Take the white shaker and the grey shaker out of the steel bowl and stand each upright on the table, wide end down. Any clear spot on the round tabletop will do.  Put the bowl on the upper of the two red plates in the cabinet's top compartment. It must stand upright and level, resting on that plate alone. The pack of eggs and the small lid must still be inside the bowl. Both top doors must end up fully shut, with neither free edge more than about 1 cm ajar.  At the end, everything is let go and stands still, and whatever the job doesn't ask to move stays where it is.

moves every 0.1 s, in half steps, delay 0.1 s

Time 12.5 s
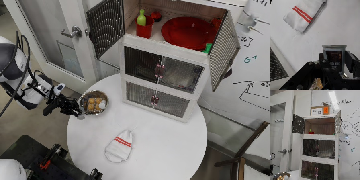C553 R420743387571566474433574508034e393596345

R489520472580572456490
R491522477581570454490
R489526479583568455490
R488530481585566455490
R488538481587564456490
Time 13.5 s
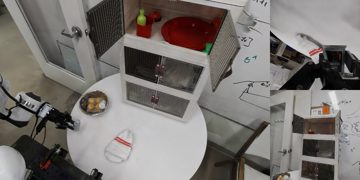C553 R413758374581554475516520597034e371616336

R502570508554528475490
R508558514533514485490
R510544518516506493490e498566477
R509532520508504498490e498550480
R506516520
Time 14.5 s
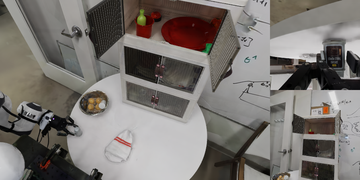C553 R413769375583552478526500596056e368631330

R504498505498498499530
R502500501498498499521
R500500500500500500512
hold
hold
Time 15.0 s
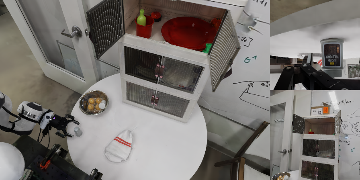C553 R413769376583551478526500597082e368631330

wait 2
R490460505
R479420511
R474374522507512504500
R476336527511522509500
R494320539522542518500e484318521
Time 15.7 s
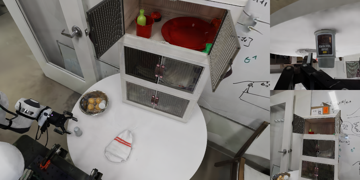C553 R410756383581553477530495595082e367621331

R516318546529558525500e507314523
R546342558538572533487
R567372566545580538487
R584416569552586542483
R596446577556590542493e607410548
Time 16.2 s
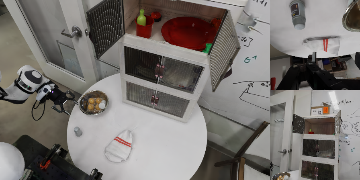C553 R420731398555574462570483569065e374600337

R604476582557592541485e611446546
R608494592559590537492
R609524593552580533486
R612548596547572530493
R589570580537556521494e601568531
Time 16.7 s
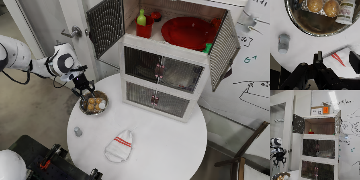C553 R442731413517594469598489519046e393597345

R567592563528544515500e577590520
R533578542519524507500
R511558528512510500500
R502532523509504496500
R501512522507502497500
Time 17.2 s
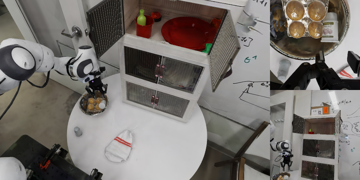C553 R447741417507596474600494505046e403604348

R507502519507504497500
R509500515507504497500
R511500509505504496500
R508504503
R506504499
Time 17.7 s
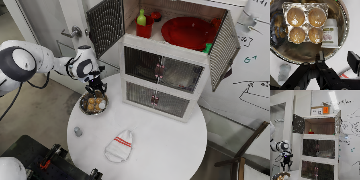C553 R447741419509597477600492503046e403606348

R504504498
hold
hold
hold
hold
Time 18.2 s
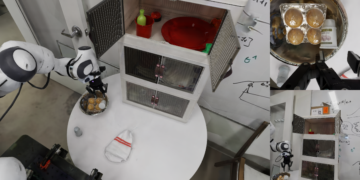C553 R448742419509597477600492503046e403608348

hold
R499524497
R502552494497502498500
R502570494
R503580495495502497500
R504570498e509578494
R503554502e507568493
R501540503
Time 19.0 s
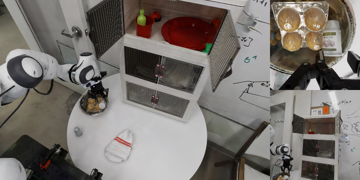C553 R449754417510596476599490501046e405616347

R499532502
R496528500
R497528498
R497520498
R497512498
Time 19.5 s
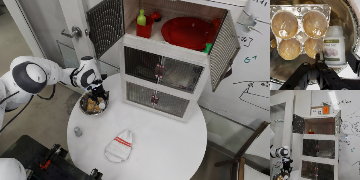C553 R449759417511596476599489502046e405621347

R496506500497500501460
R497504498496500502460
R496504495496500502460
R496504495496500502460
R496504495496500502460
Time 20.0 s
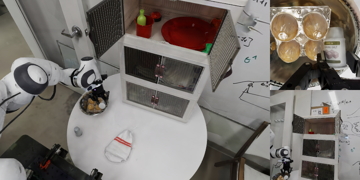C553 R449759418511596476599489502042e406623346

R496504495497500501460
R498504496
R498502496
R498502496
R498502496
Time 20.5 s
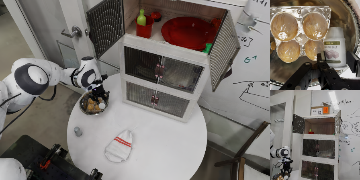C553 R449759417511596475599490502041e406623346

R498482496
R498464496
R498426496
R498388496
R496368495
R492360490e441380503
R490392482e451404500
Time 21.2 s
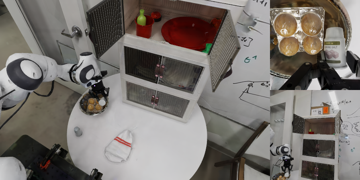C553 R450746420511596476599489502041e402615347

R492428476
R494460472
R497476475
R502482478
R508486484
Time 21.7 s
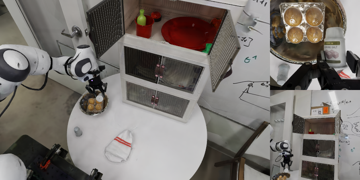C553 R447739418510596475599490503041e398608347

R511494486
R513500491
R509506496
R505506503
R501506506
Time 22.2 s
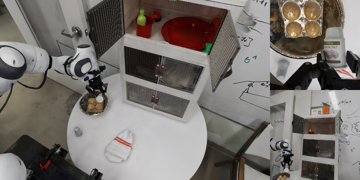C553 R449738416510596474599490502041e397605347

R498506506
R497506505
R497504505
R500504504
R502502504
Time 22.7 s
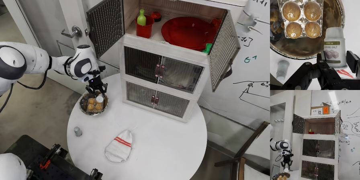C553 R449738417510596475599490502041e397606347

R502502504
R502502504
R502502504
R502502504
R503504502
R503504502
R503504499
R503504499
hold
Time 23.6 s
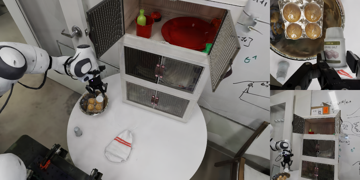C553 R449738417510596475599490502041e397606347

hold
hold
hold
hold
R498482470500488507490
R498466440502474515490
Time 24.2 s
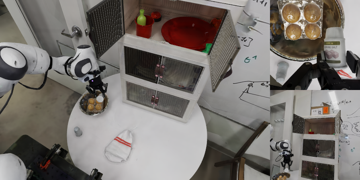C553 R449739417511596475599490503041e397604347

R494470397505450527490
R487476359507434538490
R476490343509422546490
R473498341509416550490
R473506351510412551490
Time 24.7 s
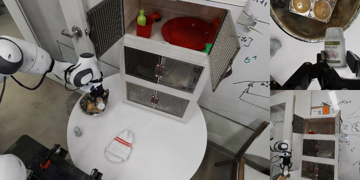C553 R450742397499598480588510547041e403593347

R478510363511408554490
R482520371514406553490
R487532374515406555490
R490560378515408552490
R490586380514412549490
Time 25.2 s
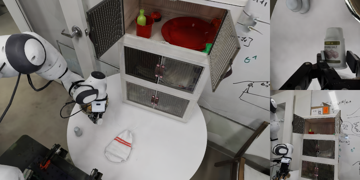C553 R447750378479596480545528585041e419589346

R493600406510428537490
R496612427507444526490
R499594457504464512490
R501574477502478504490
R502554485500486500490
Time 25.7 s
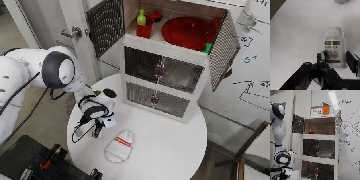C553 R446766367469592477512528595041e433598346

R505540489501490498490
R509526486499492497490
R510516480499494497490
R509512478498496499524e508508498
R509510475498496499524
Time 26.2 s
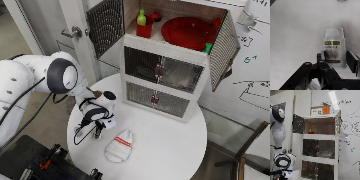C553 R445770368469592477510527596041e433603346

R509510475498496499524
R509510475497496498517
R507508478498496499509
R505506482
R503504483
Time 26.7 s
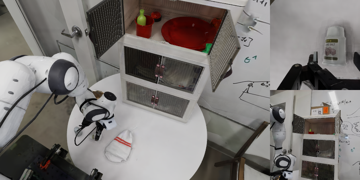C553 R446771367469592476509528596066e434604346

R503502483
R501500487
R502498489
R500496493
R499496497
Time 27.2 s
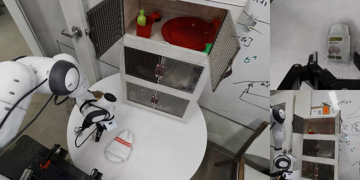C553 R446772365470592476508528596066e434605346

R498496499
R500494500
R499494502
R499494502
R499494502
R499494502
R497496501
R498496499
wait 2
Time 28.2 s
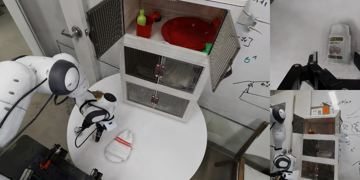C553 R446771365470592476508528596066e434604346

hold
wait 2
R497500505497496479500
R494500510496492457500
R488500511492488438500
R482498510489486424500
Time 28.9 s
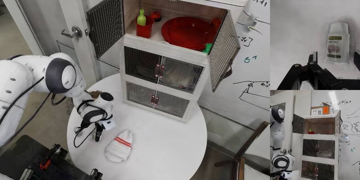C553 R445771366486595473509528596066e419605346

R486500508489484420500
R497506505491482416500
R514518504495486433496
R527526505499490450500
R533526507500494469500
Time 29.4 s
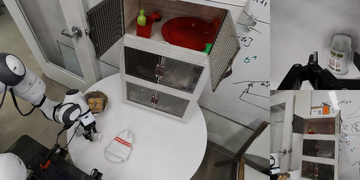C553 R440770365524592468512530595062e389609345

R535520515502498485500
R530516524503500492460
R520512529504500498460
R510512530504500498460
R505512527503500499460
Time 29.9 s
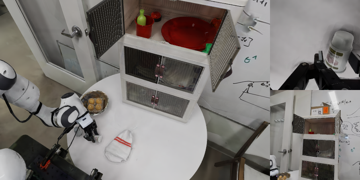C553 R444771364530590468513529595040e383614342

R503512521503500499460
R503512511501500498463
R501512506500500500463
R499512502500500500463
R499512502
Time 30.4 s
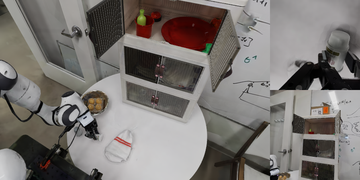C553 R445771367531590470513528595037e383614342

R499512502
R499512502
R499512502
R499494502
R497476501
R498452499
R497430498
R493432496
R489444491
R486460484
R488470481
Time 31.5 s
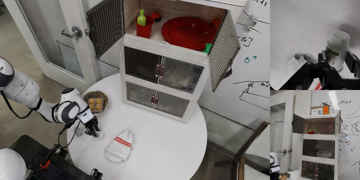C553 R446765369531590471515526595037e383610342

R490476482494496501490
R489478484494496501490
R490480489e497476501
R493484493e500480500
R496490495
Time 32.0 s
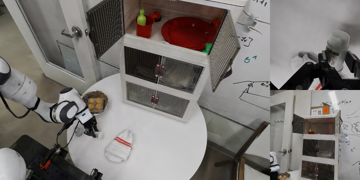C553 R445763367532590470512528595037e382607342

R498496496
hold
R500504500
R499506502
R499506502
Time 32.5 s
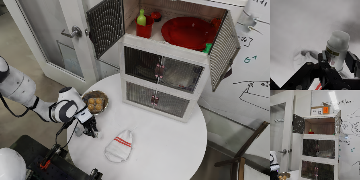C553 R445761366531590469512529595037e382606342

R501506503
R500506504
R500506504
R500506504
R498506503
R498504503
R501504503
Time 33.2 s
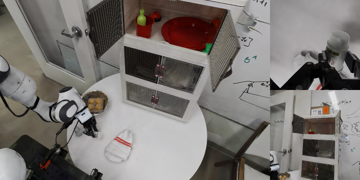C553 R445762367531590469513528595037e383605343

hold
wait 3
R497478482486506522490
R492452464471512543490
R488440452469516572490
R484432454472522593490
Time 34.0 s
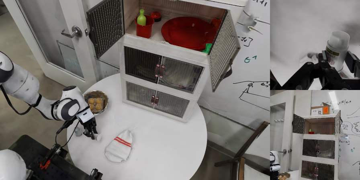C553 R444760360518588457513542590037e393602344

R482440458491524608490
R479450458507526613490
R473472460528526610490
R465490459543528605490
R461516464560530592490
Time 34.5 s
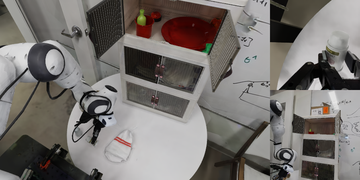C553 R444753350453578459496544590037e435594343

R459536467571532583490
R466562476569530563490
R470580484563530549490
R473580497543520529490e582606438
R475570506524512515490
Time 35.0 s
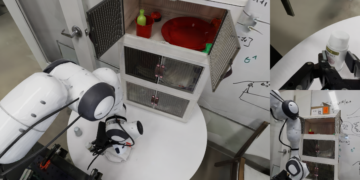C553 R441761344419558501503504600037e467604329

R475558513510504506490
R477546514
R480532509
R482524498
R484520492498500499540
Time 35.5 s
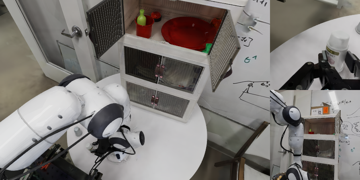C553 R440766347418557504504499600037e471612325

R484520488498500499540
R482518487497500501540
R482518487497500501536
R482518487497500501528
R482516487496500500518
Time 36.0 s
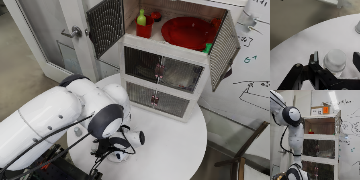C553 R440766347418557504504499600072e471613325

R484516485496500500509
R484514488
R490512489
R497506493
R504502498
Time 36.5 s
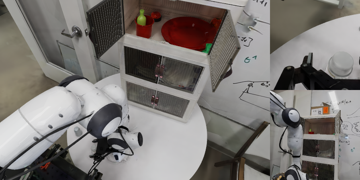C553 R437768345417556503504501600081e470614326

R506500502
R506498502
hold
hold
hold
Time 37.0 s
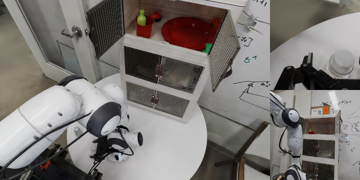C553 R439768346418557503504501600081e469614326

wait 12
R497496501
R497496501
hold
hold
hold
hold
hold
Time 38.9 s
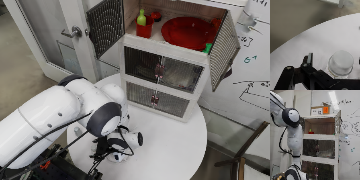C553 R438768346418557503504501600081e469613326

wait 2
R515468507
R528432513
R545400540511496493500
R557380564520490487500
R561386591539480475495
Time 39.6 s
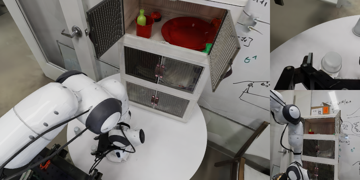C553 R444759351419559505503496600081e470605326

R557400609556472464495
R546432614567466454482
R537456613574466450485
R531478609578464447473
R531492609580464449483
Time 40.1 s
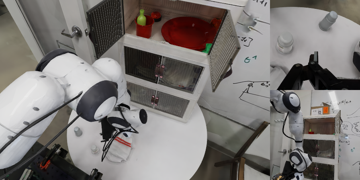C553 R453744374435573519478457588061e469589325

R529508622576464451470
R530520637573466451478
R518540629557476462488
R508562619543484473500
R504564580527492484500
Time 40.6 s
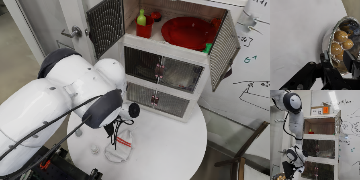C553 R456744397449576540447435555031e472592322

R506558551515498491500
R510544530508502495500
R513530520505504496500
R513522517
R511520516
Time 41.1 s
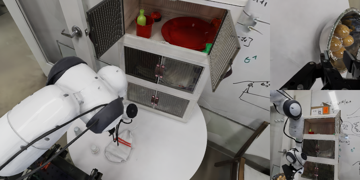C553 R456748400450575543444434551031e472598323

R506518513
R502516508
R500512504
R499506502
hold
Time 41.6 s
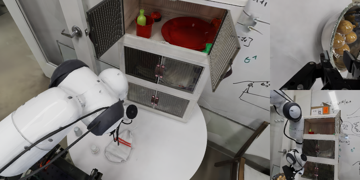C553 R457751402452575545445434551031e473601323

hold
R498496499
R499496497
R498496496
R498496496
R498496496
R498496496
R498496496
R499496497
R499496497
R500496496
R500496496
R500498496
R500498496
R500500496
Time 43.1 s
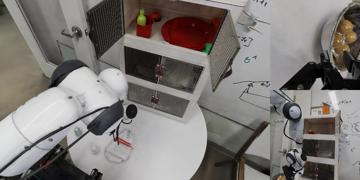C553 R457750402452576544445434551031e472601323

hold
hold
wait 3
R488518511
R477536521
R469552530
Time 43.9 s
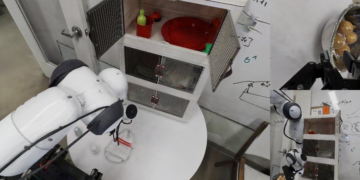C553 R456750402452576544444435551031e472602324

R469568537
R477570537
R485566535
R491558532
R495552530
